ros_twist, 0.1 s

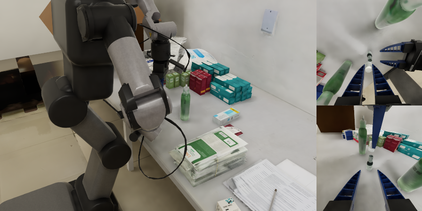R 249 -52 48, 62 73 -29, 78 -61 12, 50. L 293 -3 120, -2 -4 -100, -69 -72 4, 21. Camera -270 -960 708, 42 74 -53, 87 -50 0

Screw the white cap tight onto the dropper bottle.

right_twist: {linear: {x: 0.048, y: 0.023, z: -0.018}, angular: {x: 0.38, y: 0.16, z: -0.27}}
right_gripper: {position: 0.050}
left_twist: {linear: {x: 0.004, y: 0.015, z: 0.006}, angular: {x: -0.02, y: 0.04, z: -0.08}}
left_gripper: {position: 0.000}
